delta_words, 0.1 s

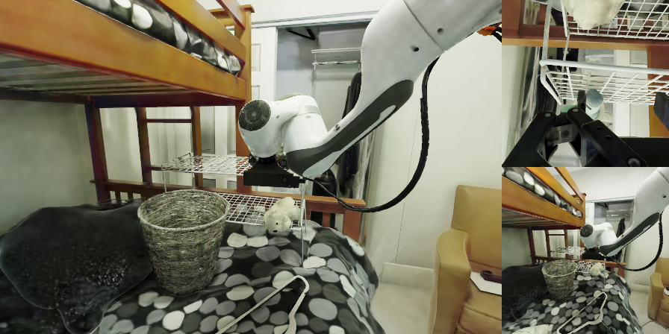R 83 165 782, 23 50 84, -97 2 25, 70. Camera 547, 0 20 98, 100 -1 0

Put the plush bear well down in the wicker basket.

R left 9 down 42 near 35 tipnear 2 tipleft 1 open 8
